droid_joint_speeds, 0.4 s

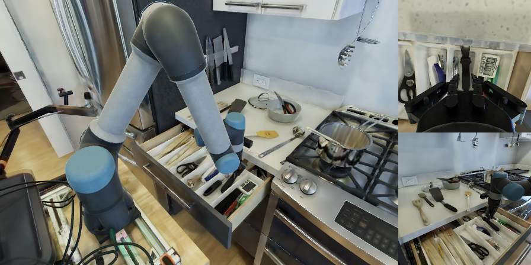R joints -207 -53 124 -163 -88 -33, 501 -93 -81, 4 2 -100, 10 -99 -2, 31. Camera -68 -505 632, 55 60 -58, 72 -69 -3

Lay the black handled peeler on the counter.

[-0.01, -0.03, 0.00, 0.09, 0.02, 0.03, 0.64]
